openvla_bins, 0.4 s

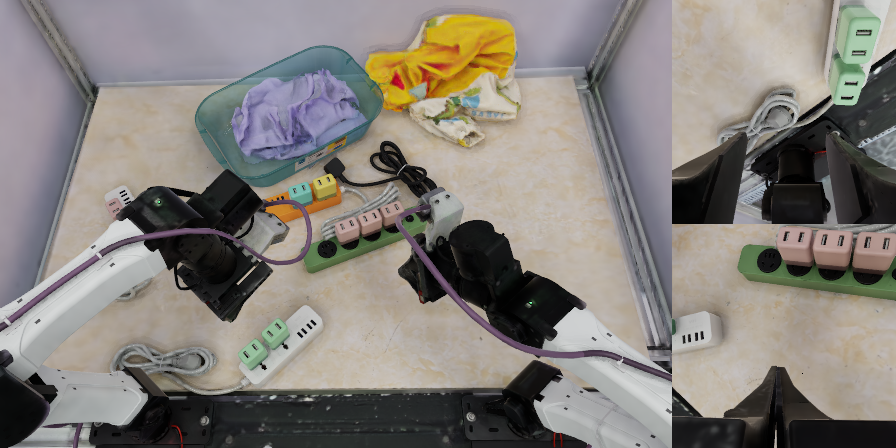R 109 71 872, -57 -26 78, 81 -37 46, 0. L -177 117 852, 16 38 91, 71 60 -37, 59. Camera 951, -5 -50 -87

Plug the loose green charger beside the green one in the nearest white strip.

128 128 128 128 128 128 0 128 128 129 129 129 127 176
